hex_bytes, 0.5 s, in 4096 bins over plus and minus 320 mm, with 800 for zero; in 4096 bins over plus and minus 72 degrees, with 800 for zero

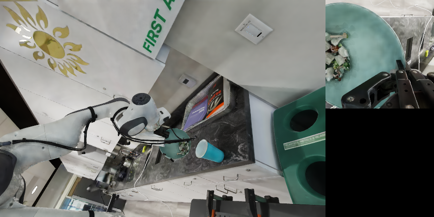R -477 235 684, -70 59 41, -51 -81 29, 3. Camera 737, -39 21 90, 47 88 0

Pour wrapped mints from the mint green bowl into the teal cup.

7FC7947336DB7F3806FFB
